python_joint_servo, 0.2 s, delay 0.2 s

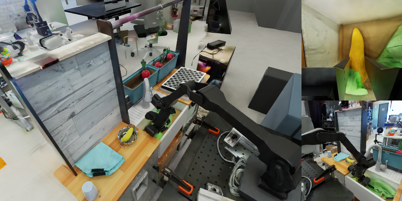R joints -19 174 120 -30 -23 -17, 489 -95 -65, 20 34 -92, 3 -94 -34, 27. Camera 164 368 676, 45 -61 -65, -80 -59 0
arm.servo_j([-0.327, 3.038, 2.086, -0.529, -0.397, -0.298])
arm.gripper.move(0.027)

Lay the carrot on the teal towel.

arm.servo_j([-0.327, 3.038, 2.088, -0.531, -0.397, -0.297])
arm.gripper.move(0.017)
